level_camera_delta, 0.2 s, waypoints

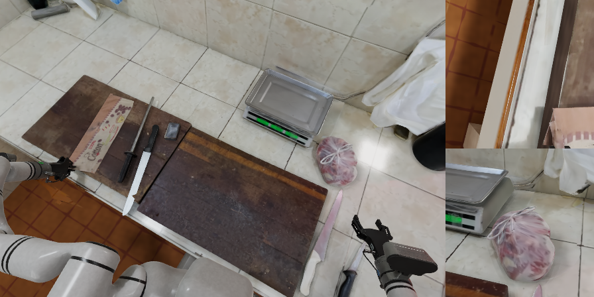R 446 752 108, 18 57 80, 98 -2 -21, 62. L -592 869 328, 3 92 38, 23 -38 90, 9. Camera 927, 0 90 43, 100 0 0

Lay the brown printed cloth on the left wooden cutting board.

L500500500499499500523
